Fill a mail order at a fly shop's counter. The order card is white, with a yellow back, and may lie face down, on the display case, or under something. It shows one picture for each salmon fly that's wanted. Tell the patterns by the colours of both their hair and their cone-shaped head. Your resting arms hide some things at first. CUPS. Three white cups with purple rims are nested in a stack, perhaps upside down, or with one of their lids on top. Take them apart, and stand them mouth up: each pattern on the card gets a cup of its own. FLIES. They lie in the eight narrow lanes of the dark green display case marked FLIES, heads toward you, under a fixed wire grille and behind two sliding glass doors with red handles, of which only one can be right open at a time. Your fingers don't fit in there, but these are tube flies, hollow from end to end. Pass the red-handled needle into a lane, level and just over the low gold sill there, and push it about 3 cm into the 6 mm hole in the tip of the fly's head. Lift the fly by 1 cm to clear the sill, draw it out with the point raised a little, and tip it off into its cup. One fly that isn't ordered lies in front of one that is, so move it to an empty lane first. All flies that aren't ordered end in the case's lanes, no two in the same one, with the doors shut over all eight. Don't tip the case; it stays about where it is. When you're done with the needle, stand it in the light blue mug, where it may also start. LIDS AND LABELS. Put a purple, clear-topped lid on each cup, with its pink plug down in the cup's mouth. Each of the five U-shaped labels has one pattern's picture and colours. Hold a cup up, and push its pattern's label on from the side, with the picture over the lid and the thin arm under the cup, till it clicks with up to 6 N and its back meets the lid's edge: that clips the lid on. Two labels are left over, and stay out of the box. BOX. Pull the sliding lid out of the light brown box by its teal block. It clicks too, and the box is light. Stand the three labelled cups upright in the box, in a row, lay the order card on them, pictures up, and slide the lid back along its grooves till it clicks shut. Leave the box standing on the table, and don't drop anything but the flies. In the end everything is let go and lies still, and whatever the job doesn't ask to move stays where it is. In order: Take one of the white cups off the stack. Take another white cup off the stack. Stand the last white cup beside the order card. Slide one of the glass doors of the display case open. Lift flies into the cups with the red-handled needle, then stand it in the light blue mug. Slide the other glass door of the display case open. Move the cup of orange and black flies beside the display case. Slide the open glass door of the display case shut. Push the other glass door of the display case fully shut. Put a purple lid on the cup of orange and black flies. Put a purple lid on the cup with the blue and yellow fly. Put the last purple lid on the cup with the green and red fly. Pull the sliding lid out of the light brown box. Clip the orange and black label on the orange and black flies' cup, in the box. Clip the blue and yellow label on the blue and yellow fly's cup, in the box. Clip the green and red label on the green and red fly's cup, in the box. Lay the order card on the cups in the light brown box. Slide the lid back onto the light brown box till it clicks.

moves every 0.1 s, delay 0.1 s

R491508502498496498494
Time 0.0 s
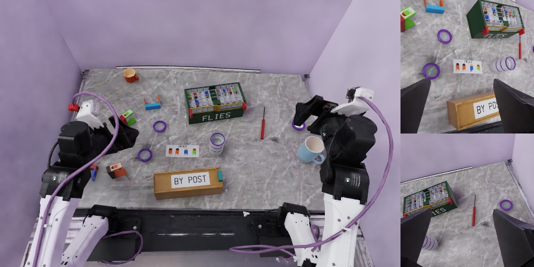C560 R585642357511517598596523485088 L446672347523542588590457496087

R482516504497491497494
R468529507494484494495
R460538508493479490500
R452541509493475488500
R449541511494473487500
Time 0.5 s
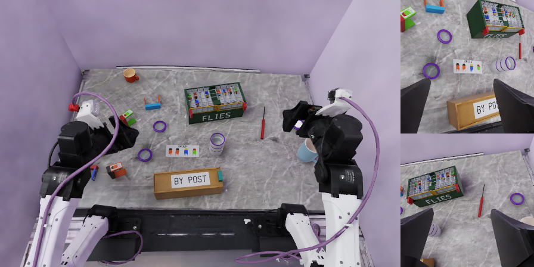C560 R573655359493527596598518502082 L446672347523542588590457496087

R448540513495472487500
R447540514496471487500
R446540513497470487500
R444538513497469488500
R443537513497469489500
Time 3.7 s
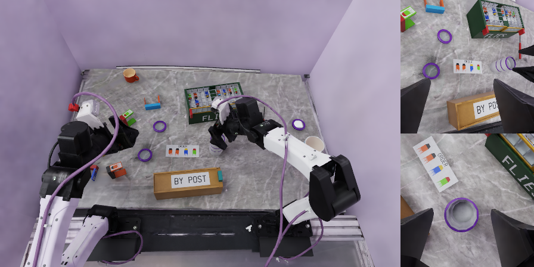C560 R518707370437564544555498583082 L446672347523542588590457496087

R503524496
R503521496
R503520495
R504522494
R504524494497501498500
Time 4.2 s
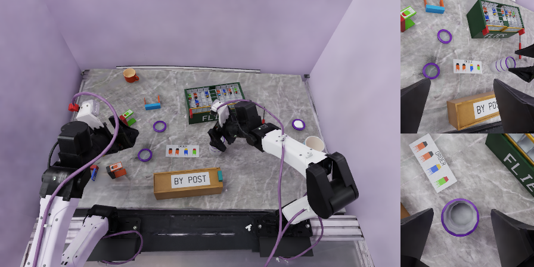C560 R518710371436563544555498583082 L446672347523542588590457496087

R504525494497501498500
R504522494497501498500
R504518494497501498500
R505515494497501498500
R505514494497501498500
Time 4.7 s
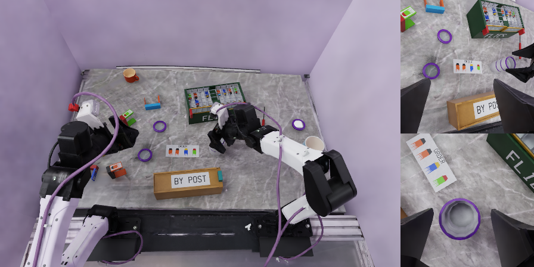C560 R518713371436563544555498583082 L446672347523542588590457496087

R505514493497501498500
R505515493497501498500
R505513493497501498500
R503509496498501499500
R502503499
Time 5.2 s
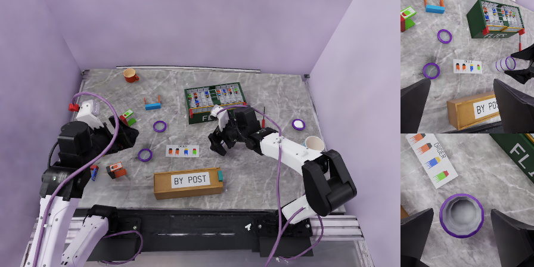C560 R519716369437565543555499583082 L446672347523542588590457496087

hold
hold
R501500501500501500460
R501500501500501500460
R501500501500501500460
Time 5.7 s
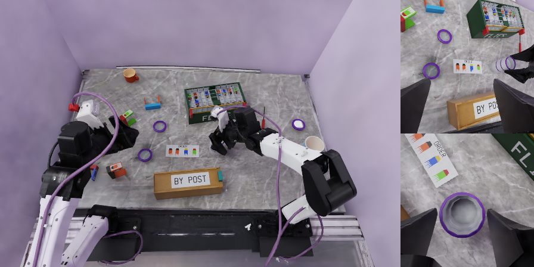C560 R519717369437565543555499583056 L446672347523542588590457496087

R501500500500501500460
R501500500499501500460
R501500500499501499460
hold
hold
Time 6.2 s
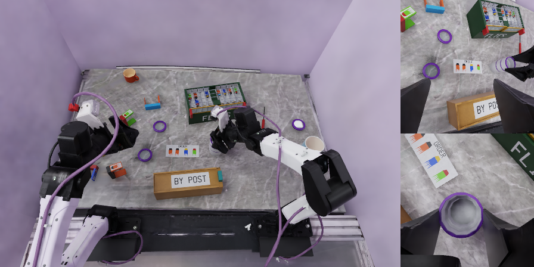C560 R519717369437565543556499583056 L446672347523542588590457496087

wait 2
R500492500
R500484500
R500476500
R499468500
R504459506502502502490
R510452510503504503490
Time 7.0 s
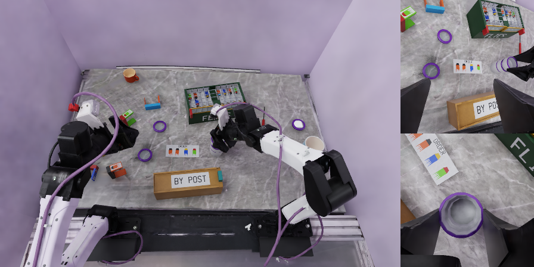C560 R519713369439568541557500582056 L446672347523542588590457496087

R522460519504509503490
R532471526503513502490
R540483530502516502490
R529488522502512501490
R527486524503512502490
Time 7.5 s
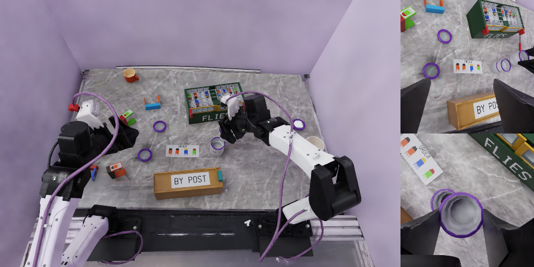C560 R530707376446568550568500573056 L446672347523542588590457496087

R528486527504513502490
R535485533504515502490
R531486531504514502490
R530487532504513502490
R530488532504513502490
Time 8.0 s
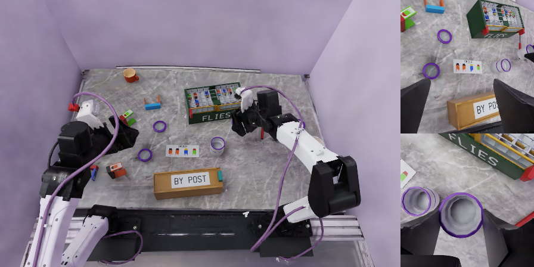C560 R541706383455568558579500562056 L446672347523542588590457496087

R536487536504516502490
R531486533505514502490
R531486533505514502490
R531485534506514501490
R537485539506516501490
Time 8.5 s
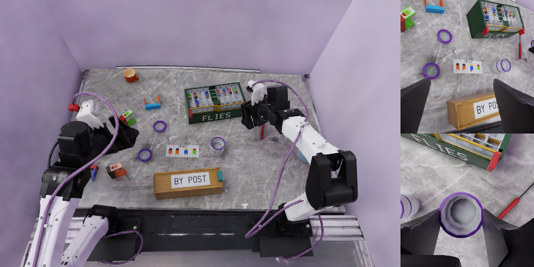C560 R552707392465569563588501548056 L446672347523542588590457496087

R532484535507514501490
R533484535507514501490
R534484535507514501490
R540483540507516501490
R534484535507514501490
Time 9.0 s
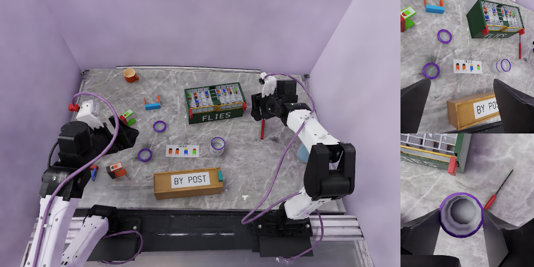C560 R565707402477569569595500531057 L446672347523542588590457496087

R535485535507514501490
R535485535507515501490
R541484539507517500490
R536484534507515500490
R536488533507515500490
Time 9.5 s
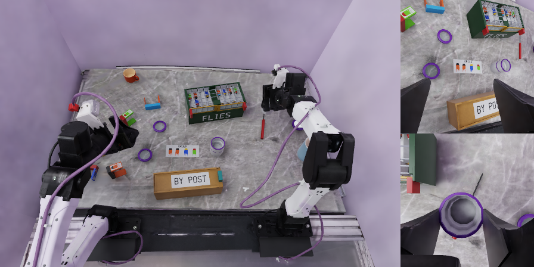C560 R578707412490569572599500514057 L446672347523542588590457496087

R536493533507515500490
R541497537507516500490
R536496532506514499490
R535501530507513499490
R532505529508512499490
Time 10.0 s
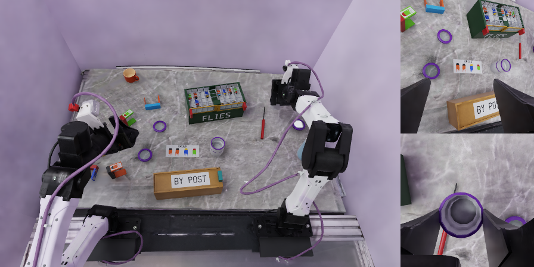C560 R589712419502570572600499498057 L446672347523542588590457496087

R534511532508513499490
R529506527508511499490
R528507527508510499490
R526502526509509499490
R525501527510509499490
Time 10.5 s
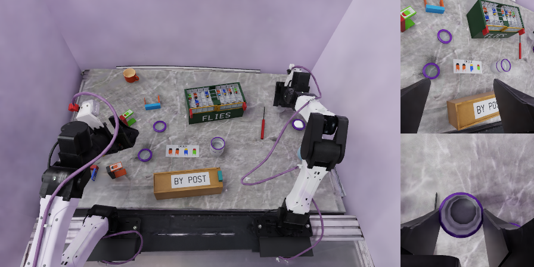C560 R596722425510570571599499487057 L446672347523542588590457496087

R522505524509508499490
R518503520508506499490
R515500518508504498490
R514498516508503498490
R513497515508503499490
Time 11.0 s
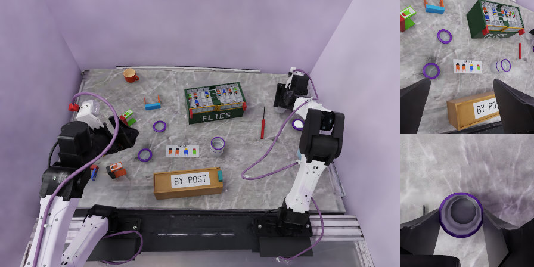C560 R599728428513569571598499482057 L446672347523542588590457496087

R513496513507503499490
R512498510506503499490
R511499508505503499490
R510501508505502499490
R510503507505502499490
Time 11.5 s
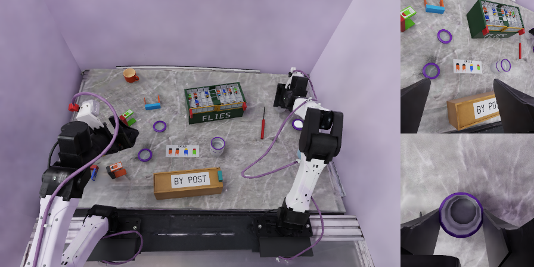C560 R600730430514567572598499481057 L446672347523542588590457496087

R509502506504502499490
R509501504504502499490
R509500503503502499490
R509500502503502499490
R509500502503502500490
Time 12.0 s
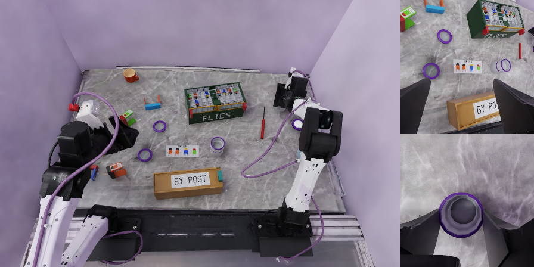C560 R600730431515566573598499481057 L446672347523542588590457496087

R509500502503502500490
R508500502
R505500502
R502500501
hold
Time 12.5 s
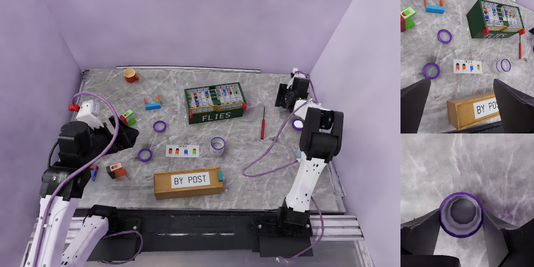C560 R603730431516564575598499479057 L446672347523542588590457496087

hold
R499500500500500500526
R499500500500500500526
R499500500500500500525
hold
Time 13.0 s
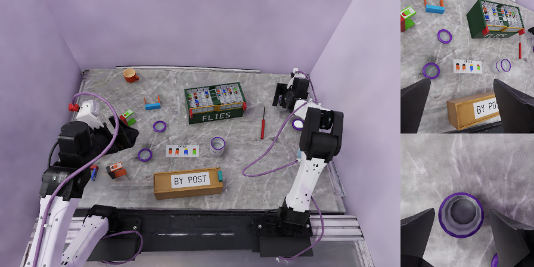C560 R603730431516564575598500479081 L446672347523542588590457496087

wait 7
R500491499
R500481499
R495468497499498500500
R491453496499496499500
R479444491501490498500
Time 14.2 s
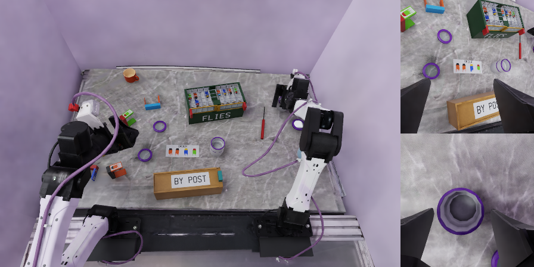C560 R602732429516568571598499479081 L446672347523542588590457496087

R470437487503485498500
R454441477502476497500
R440455466499470497500
R432470456495465497500
R430476452493464497500
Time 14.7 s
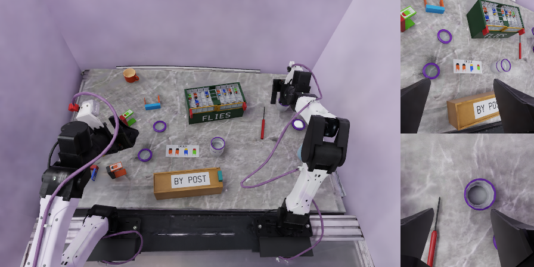C560 R589715421504567574600496499081 L446672347523542588590457496087

R430476451493463496500
R431475450494463496500
R431478448494462497500
R432483446494462497500
R432490445493462497500
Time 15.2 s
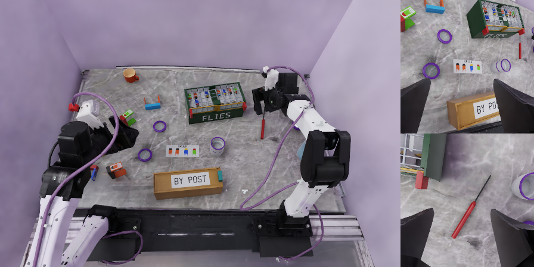C560 R565708406479572566592492538081 L446672347523542588590457496087

R433495443493462497500
R433499443492462498500
R434501442493462498500
R436501443493463498500
R437502442493463498500
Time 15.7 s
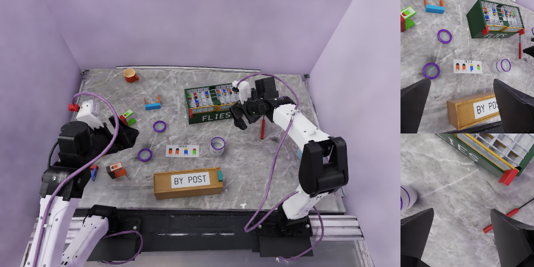C560 R543710390461578549572492569081 L446672347523542588590457496087

R442500446494466499500
R448499450494468500500
R458497460495474500500
R466497467495478501500
R477495479497485501500
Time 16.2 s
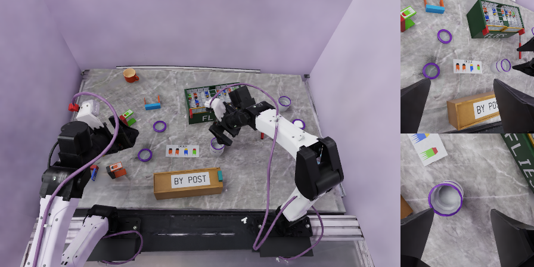C560 R523713372451583528543495590081 L446672347523542588590457496087

R485493487497489502500
R490491492498493503500
R491490494498494503500
R492491494498494503500
R492491495499494503500
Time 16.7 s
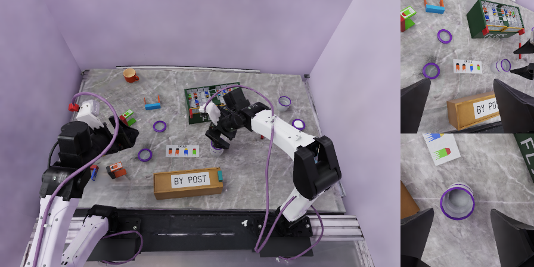C560 R520713369451584523537496593081 L446672347523542588590457496087

R492492495499495503500
R494495495499497502500
R497498496
R499499498
hold
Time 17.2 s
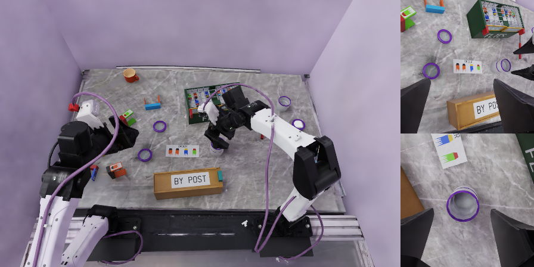C560 R518711368447583520532498595081 L446672347523542588590457496087

hold
R501499502
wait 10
R502510501501502500500
R503519500501503500500
R504521500500503500500
R506526497499503499500
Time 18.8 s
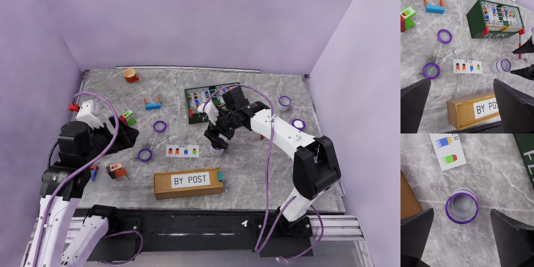C560 R518714368447582520532498595081 L446672347523542588590457496087

R505523499499503499500
R504524498500503499500
R505522497499503499500
R505521497499503499500
R504520498498502499500
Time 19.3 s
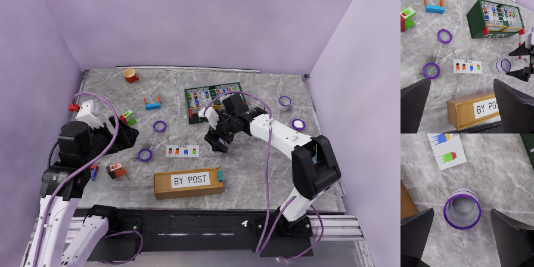C560 R518718368446581522533497594081 L446672347523542588590457496087

R504520498498502498500
R505522497498502498500
R505524496497502498500
R506524495497502497500
R505520496497502498500
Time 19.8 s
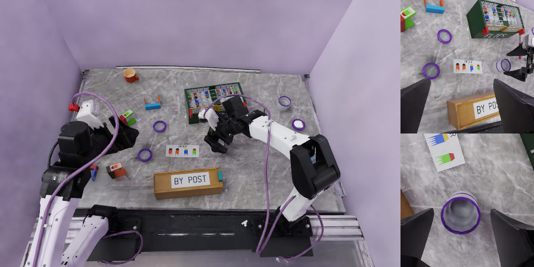C560 R518721369446581523534496594081 L446672347523542588590457496087

R505516496497502498500
R506515495497502498500
R506515494497502497500
R506515494497502497500
R506514494497502497500
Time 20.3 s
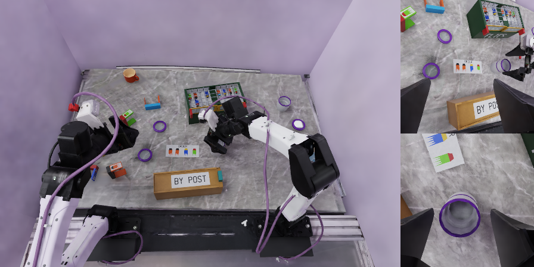C560 R518722368446581523534496594081 L446672347523542588590457496087

R504509497498501498500
R502504499
hold
hold
R500499500500500500460
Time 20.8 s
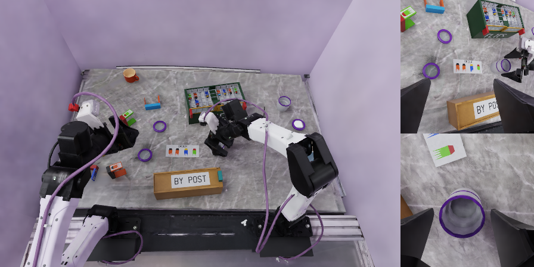C560 R519725367448582522535498594081 L446672347523542588590457496087

R500499500500500500460
R500499500500500500460
R500499500500500500460
R500499500500500500460
R500499500500500500460
